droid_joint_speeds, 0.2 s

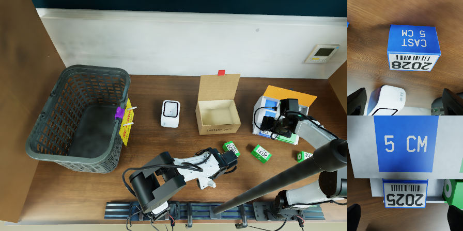R joints -4 89 54 -31 6 13, 351 -286 105, 41 -12 -90, -27 -96 1, 86. L joints -62 85 47 -54 -33 88, 187 103 90, 46 28 -84, -52 85 0, 75. Camera -119 211 940, 54 -3 -84, 0 -100 4

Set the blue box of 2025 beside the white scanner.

[-0.01, 0.01, 0.00, 0.00, -0.01, -0.01, 0.13, 0.00, 0.00, 0.00, 0.00, 0.00, 0.00, 0.24]
